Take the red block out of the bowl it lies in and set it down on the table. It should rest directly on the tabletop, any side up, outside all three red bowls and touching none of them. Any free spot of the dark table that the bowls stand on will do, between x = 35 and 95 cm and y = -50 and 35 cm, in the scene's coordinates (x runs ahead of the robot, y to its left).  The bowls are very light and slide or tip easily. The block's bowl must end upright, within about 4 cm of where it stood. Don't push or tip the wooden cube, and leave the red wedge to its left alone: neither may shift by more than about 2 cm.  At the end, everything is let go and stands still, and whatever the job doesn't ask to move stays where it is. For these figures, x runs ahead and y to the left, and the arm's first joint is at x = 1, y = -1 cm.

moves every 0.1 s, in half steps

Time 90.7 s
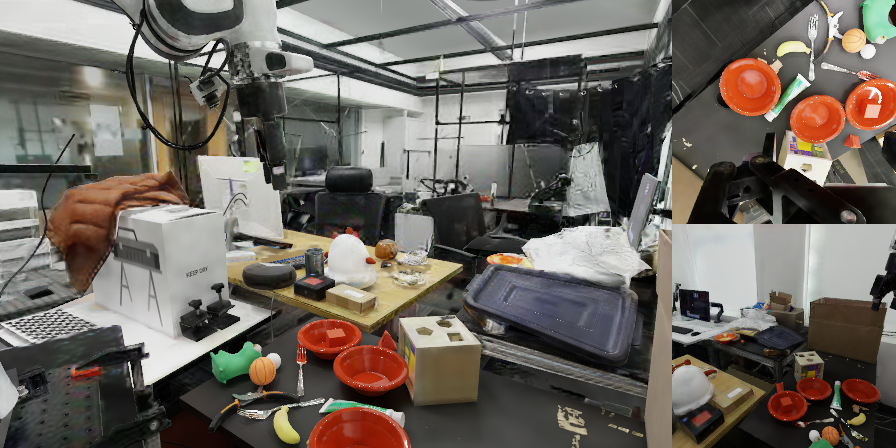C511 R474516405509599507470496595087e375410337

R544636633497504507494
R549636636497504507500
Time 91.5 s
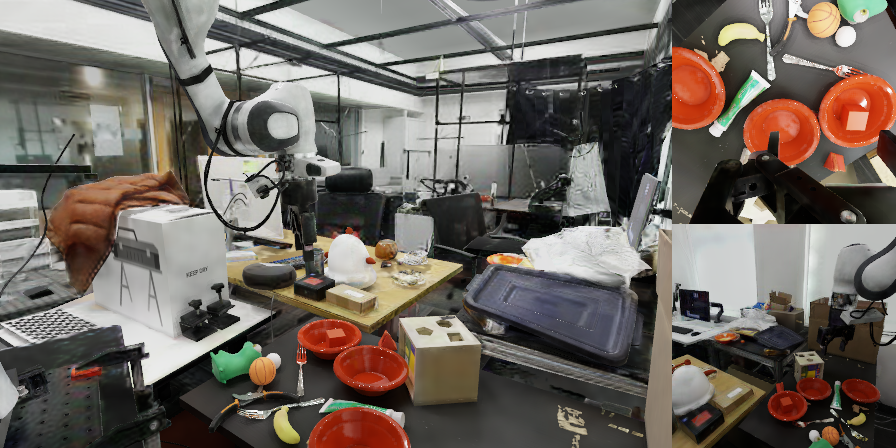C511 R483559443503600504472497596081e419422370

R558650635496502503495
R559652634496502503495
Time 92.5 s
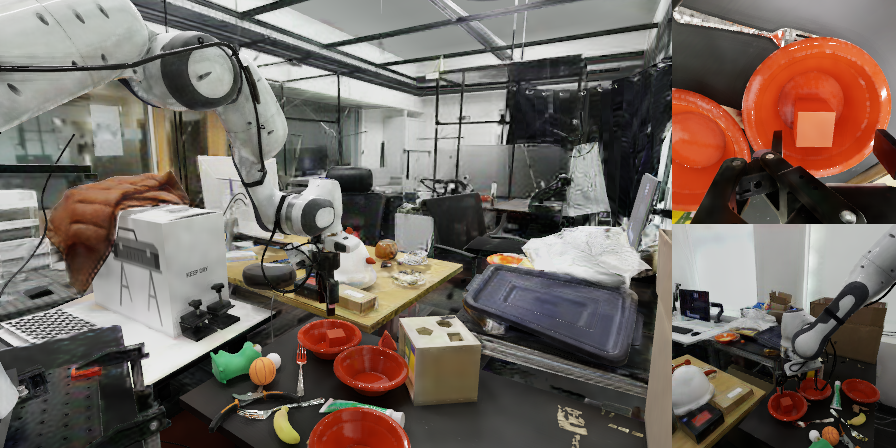C511 R494606479499600502473498596076e439471400

R529548538
R522532528
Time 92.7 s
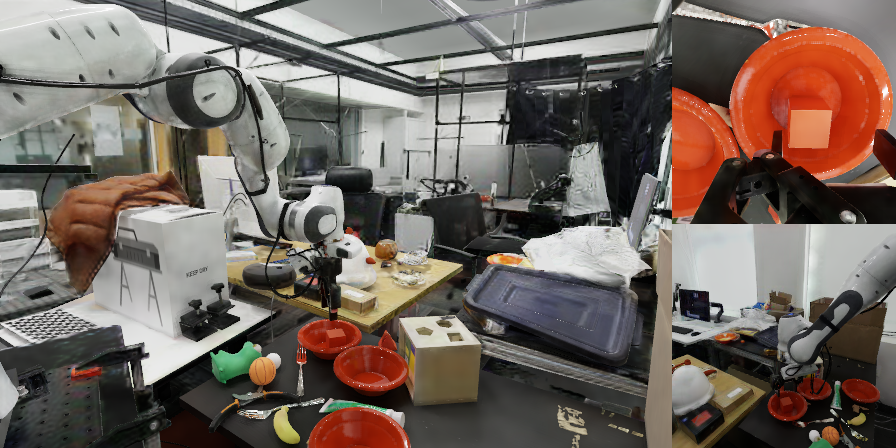C511 R495610482499600502473498596076e439476401

R518516517
R515506511
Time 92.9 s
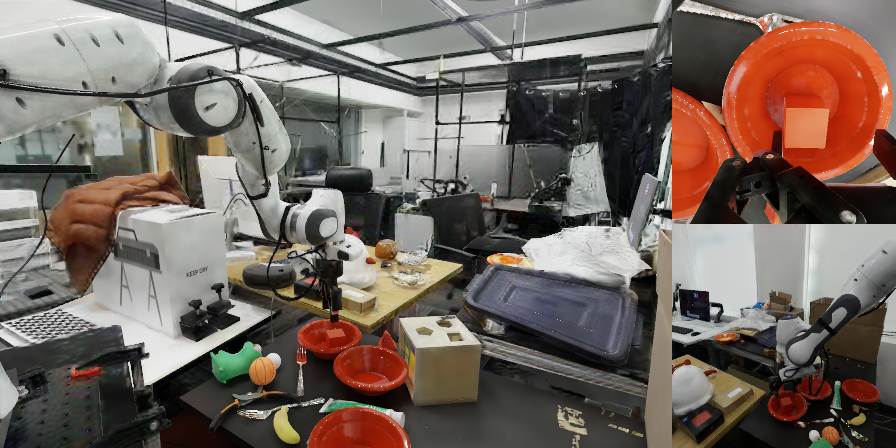C511 R495612483499600502473498596076e439479402

R511502505
R508500502
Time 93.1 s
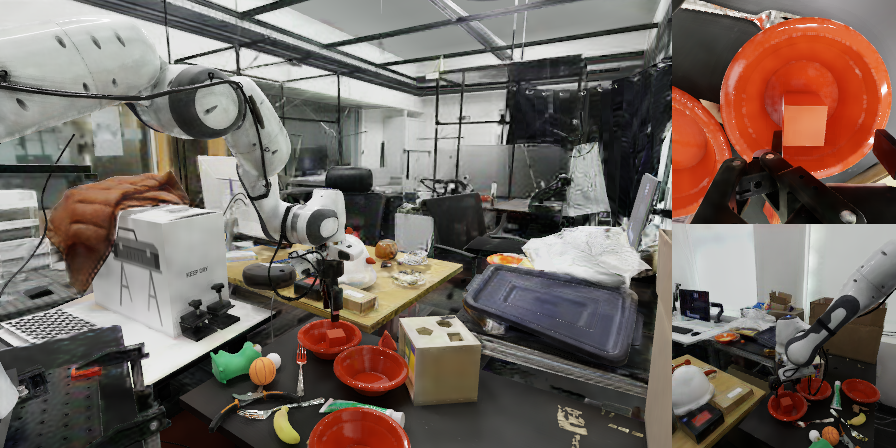C511 R496612483500600502473498596076e439479402

R507500499
R507500499
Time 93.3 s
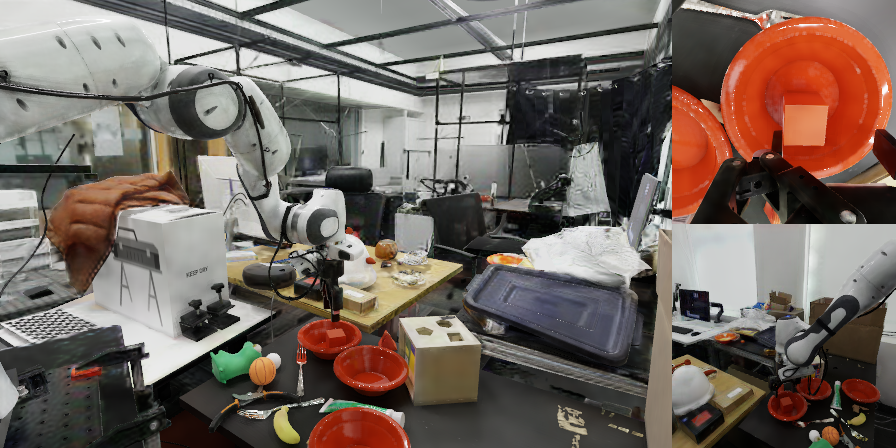C511 R496612483499600502473498596076e439479402

R506500501
R504500502
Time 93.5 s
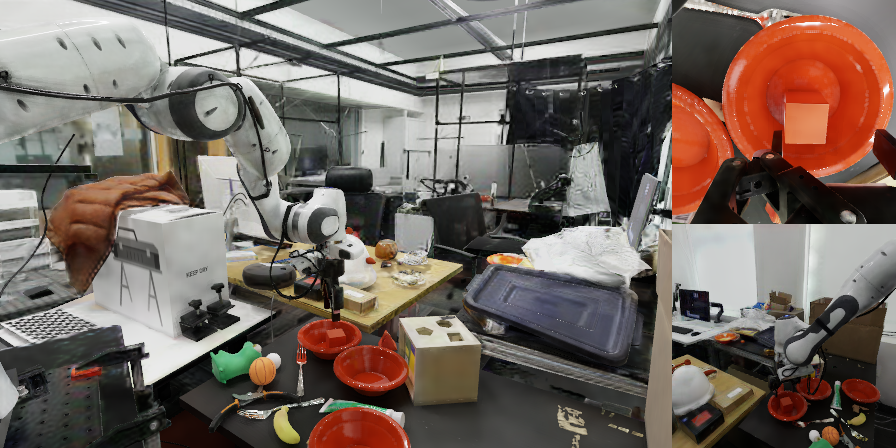C511 R497612483500600500473499596076e439480402

hold
hold
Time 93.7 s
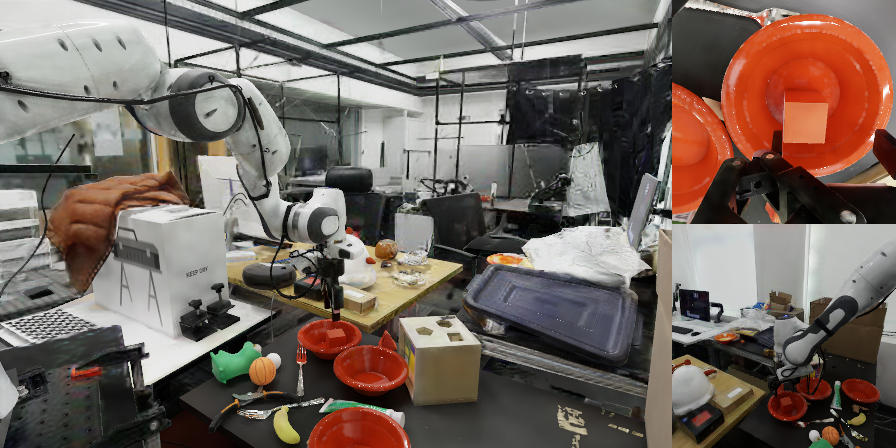C511 R497612484500600500474500596076e439481403

hold
hold
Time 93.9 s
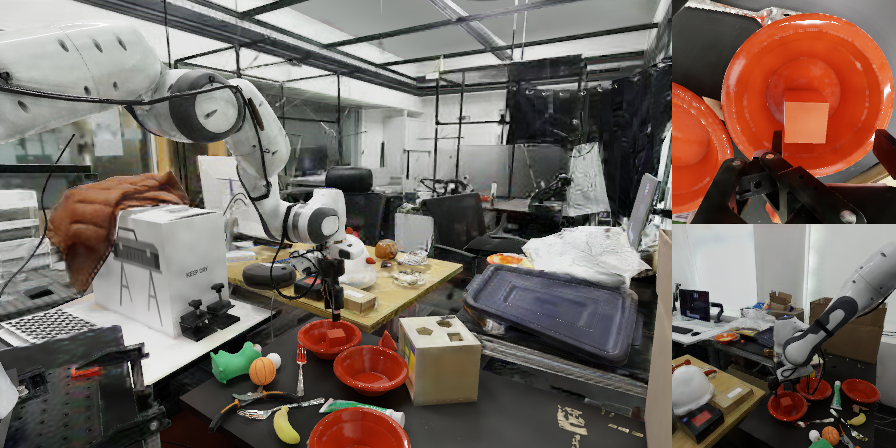C511 R497612483500600500473500596076e439481403

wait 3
R507522494
R515546492
R516572494
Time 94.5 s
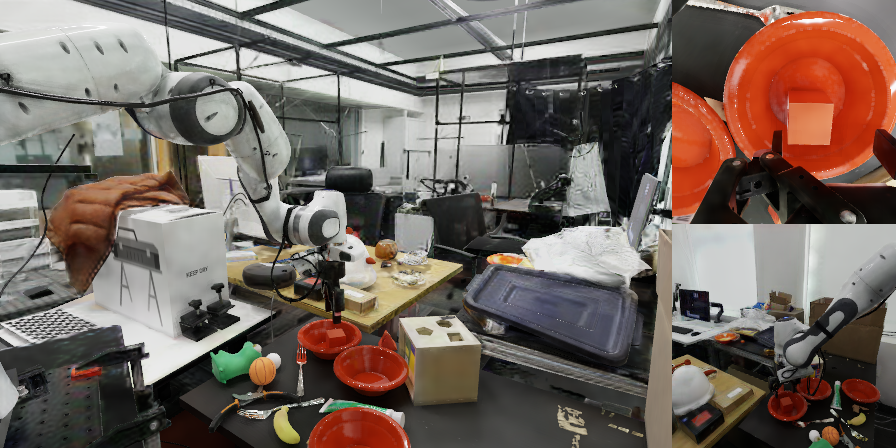C511 R497614482500600499474501597076e439483403

R516592499
R512590503
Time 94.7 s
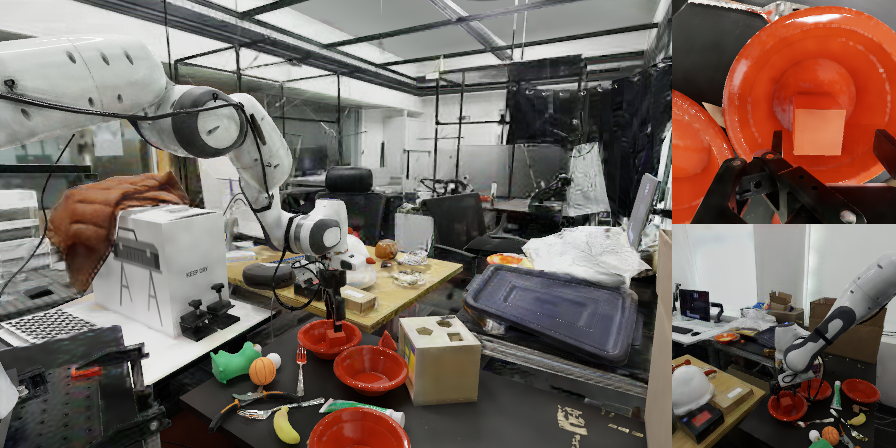C511 R498621481500600498475502597076e439488403

R510578507
R507556508
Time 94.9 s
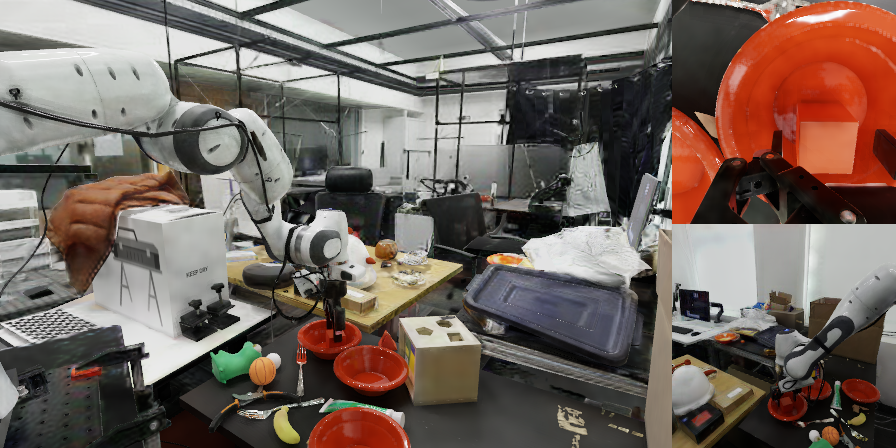C511 R498626481500600498475502597076e439493403

R507538508
R504520506
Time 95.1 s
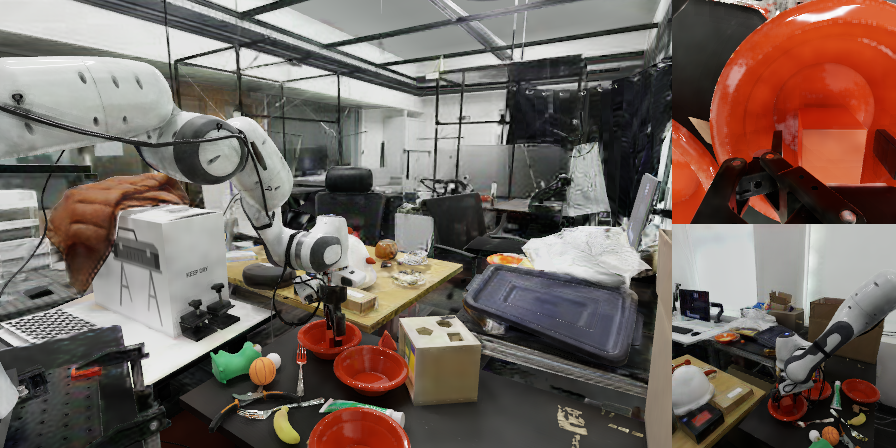C511 R498630481500600498475502597076e439497403

R500506504
R500500504504496500460
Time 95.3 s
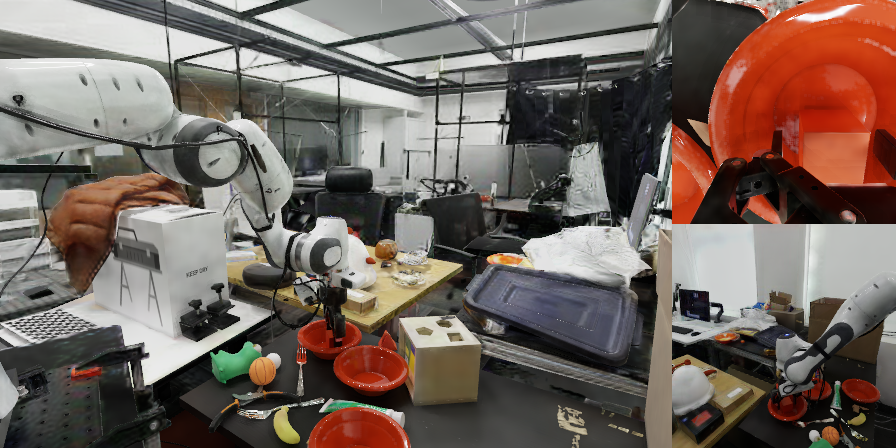C511 R498630481500600498475502597074e439498403

R500498504504496500460
R500498504504496500460
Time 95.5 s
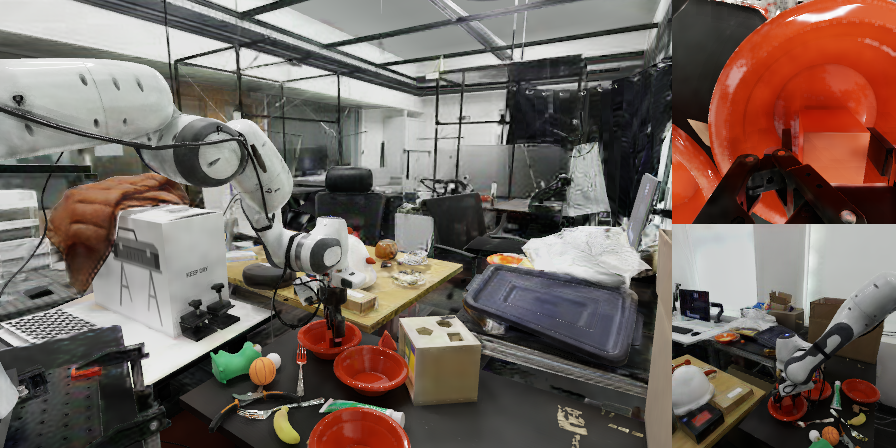C511 R498630481500600498475502597058e439498403

R500498504504496500460
R500498504504496500460
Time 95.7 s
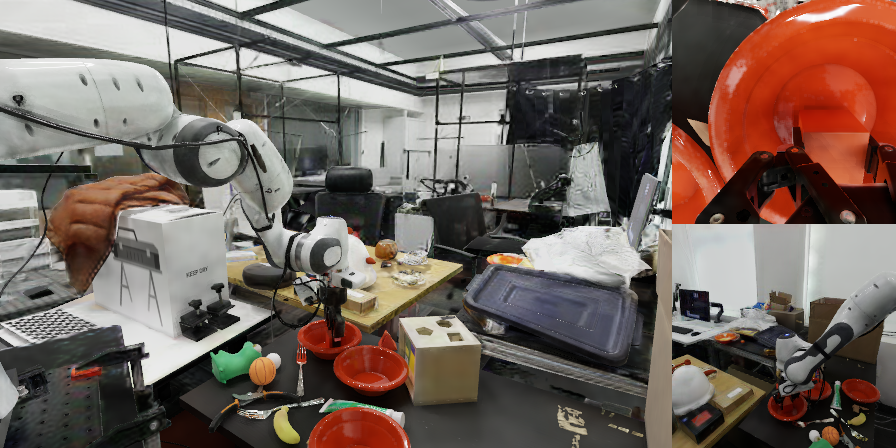C511 R498630481500600498475502597046e439498403

R500498504504496500460
R500498504504496500460
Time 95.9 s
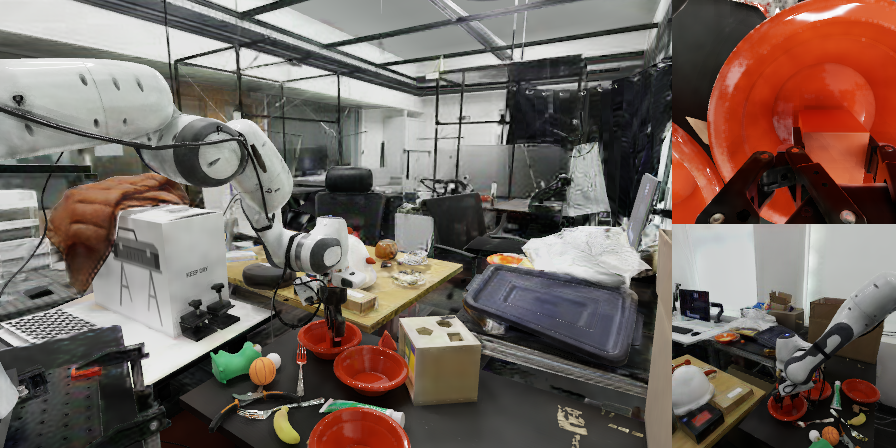C511 R498630481500600499475501597046e439498403

R499500502503496499460
hold
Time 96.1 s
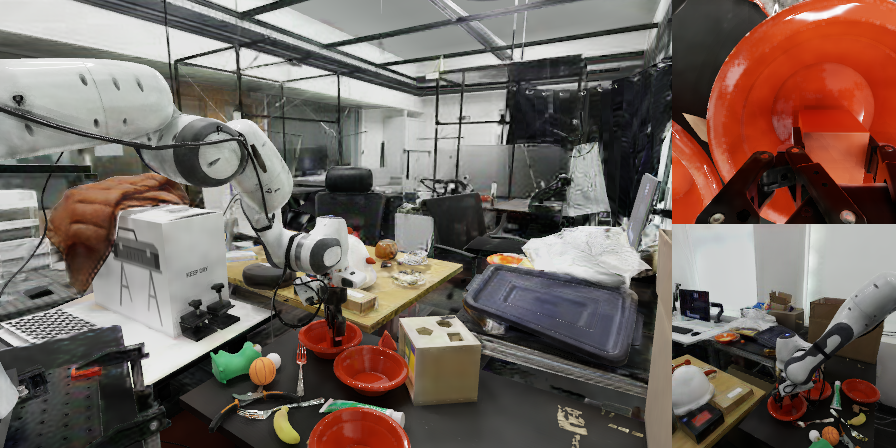C511 R498630481501600500473500596046e439498403

R496500498
R497500496
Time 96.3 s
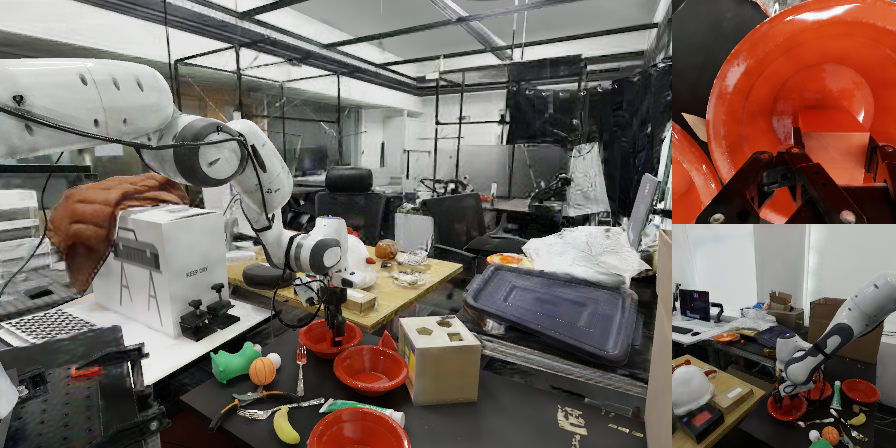C511 R498630482501600500473500596046e439498403

R495500496
R495500496
R495500496
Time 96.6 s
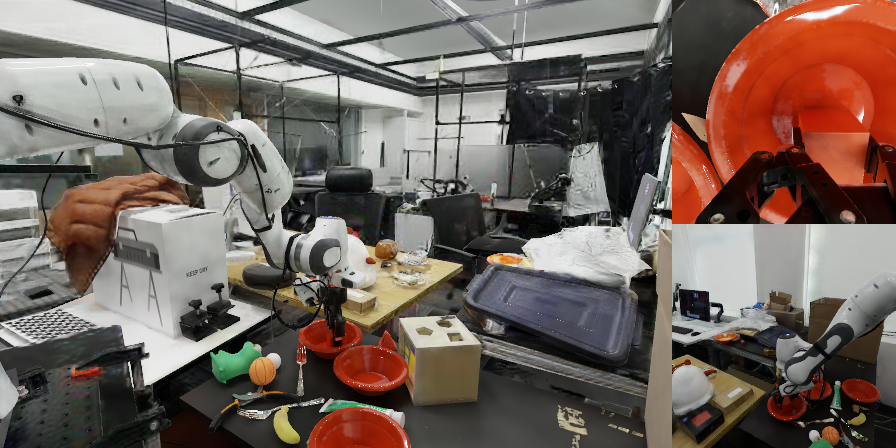C511 R498630482501600500473500596046e439497403

R495500496
R495500496
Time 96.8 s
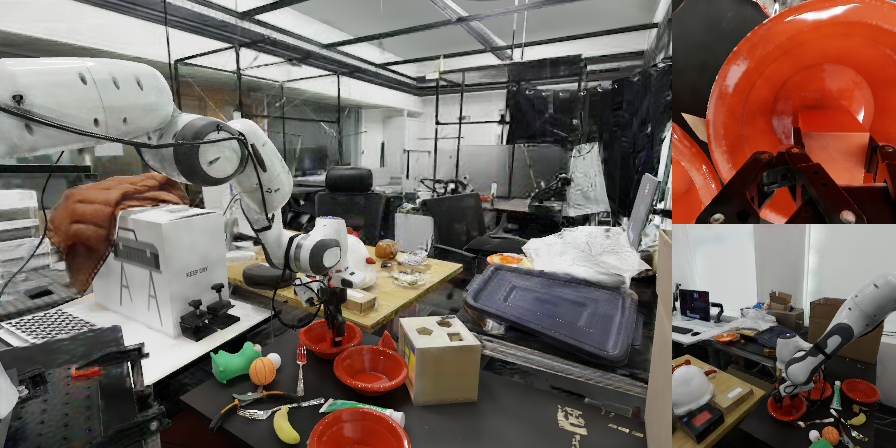C511 R498630482501600500473500596046e439497403

R497500496
hold
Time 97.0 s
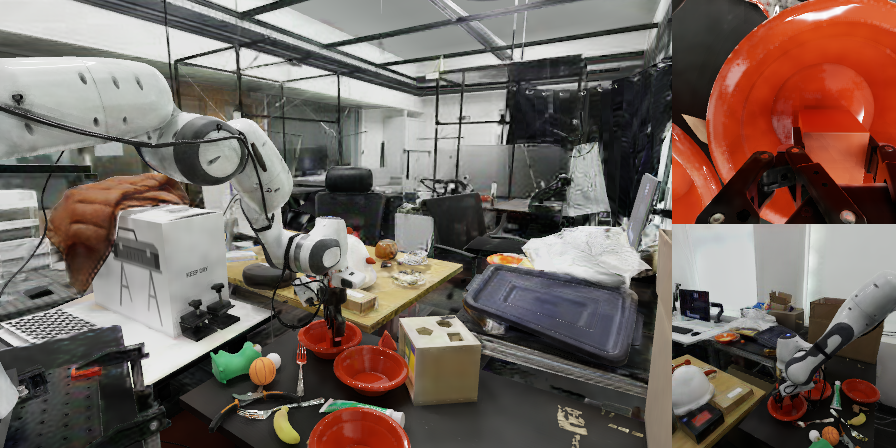C511 R498630481501600500473500596046e439497403

hold
hold
R496480498
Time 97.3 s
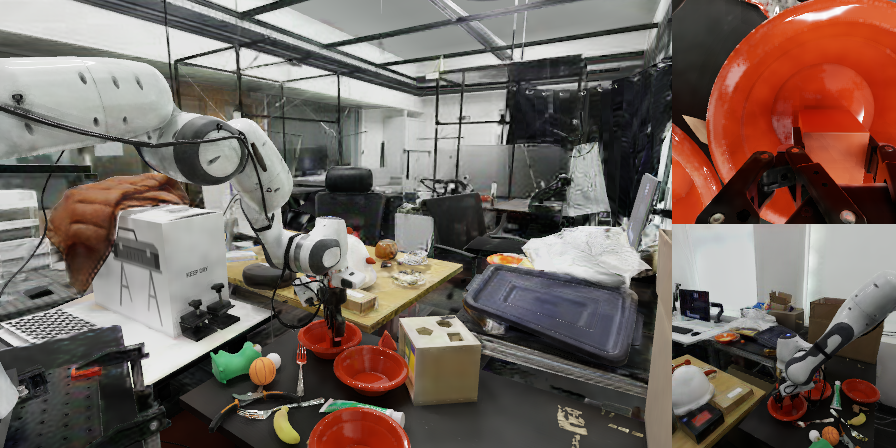C511 R498630481500600500473500596046e439497403

R492460498
R487430499
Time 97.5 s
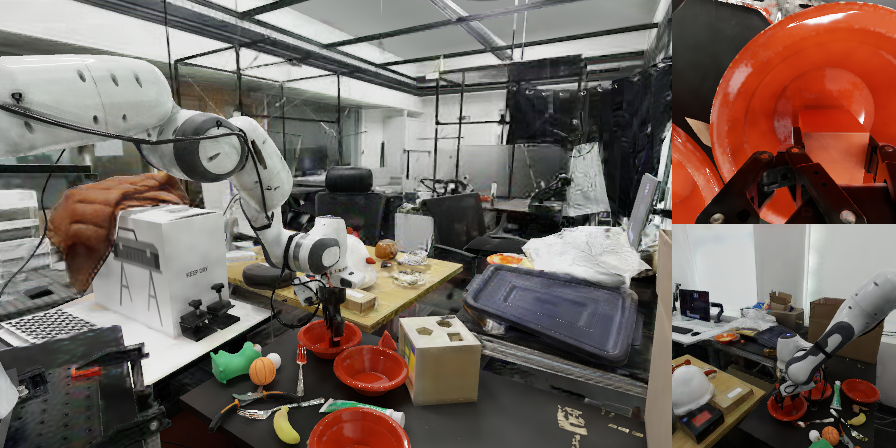C511 R497629481500600500473500596046e439495403

R488402503
R468382503
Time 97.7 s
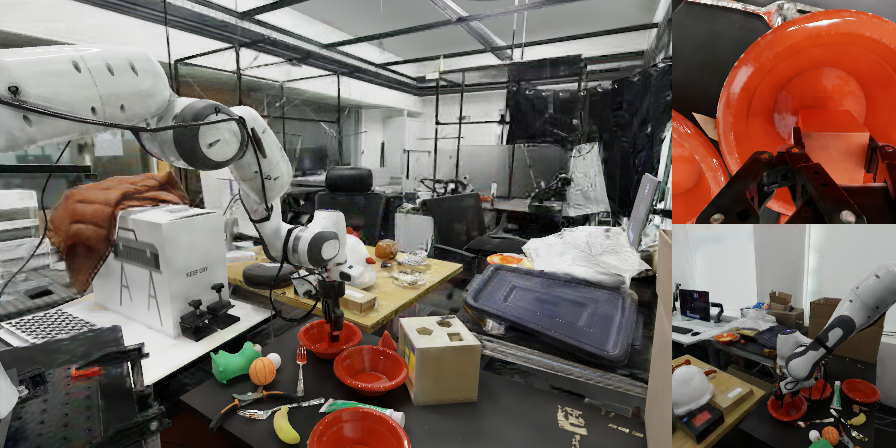C511 R497624481500600500473500596046e439489403

R446370501
R408394499
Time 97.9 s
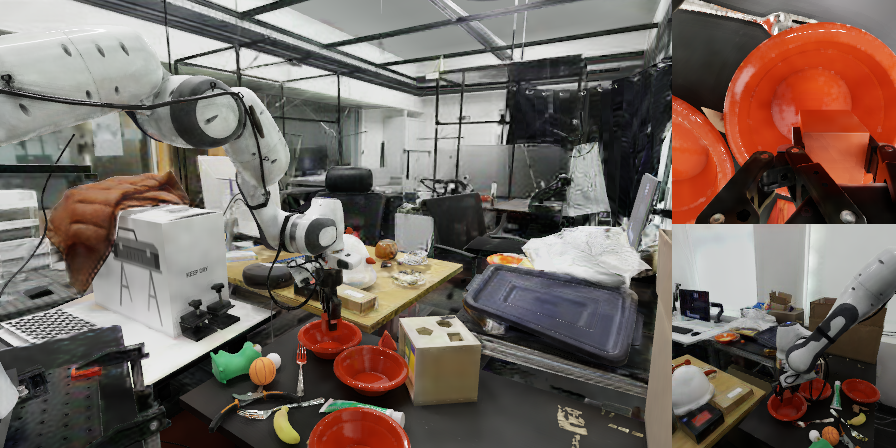C511 R494616481500600500472500596046e438481403

R378420496
R358450493
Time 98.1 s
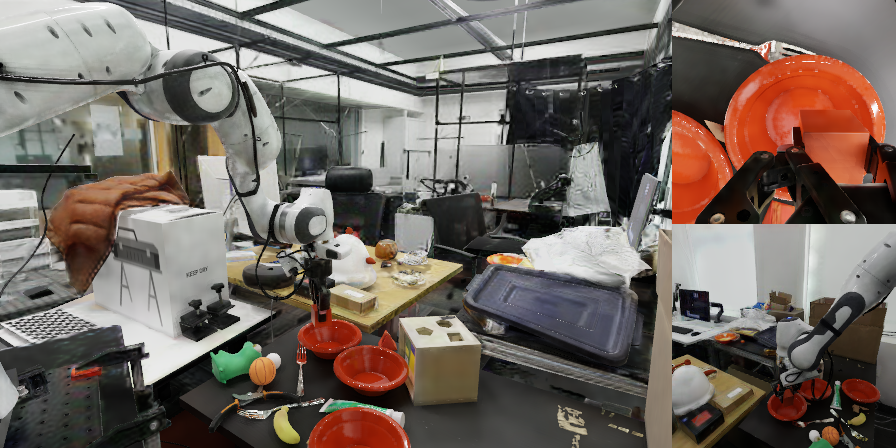C511 R488611482500600500472500596046e437474403

R351472492
R360494492
